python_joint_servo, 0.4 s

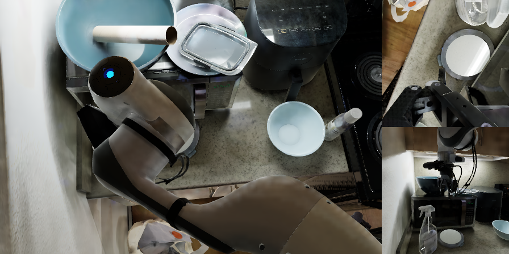R joints 12 18 16 -90 -8 108 109, 597 273 326, 2 -4 -100, 98 20 2, 66. Camera 342 252 1126, 27 -10 -96, -34 -94 0
arm.servo_j([0.209, 0.312, 0.277, -1.565, -0.134, 1.878, 1.903])
arm.gripper.move(0.066)

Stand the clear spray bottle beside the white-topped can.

arm.servo_j([0.285, 0.490, 0.282, -1.340, -0.144, 1.819, 2.015])
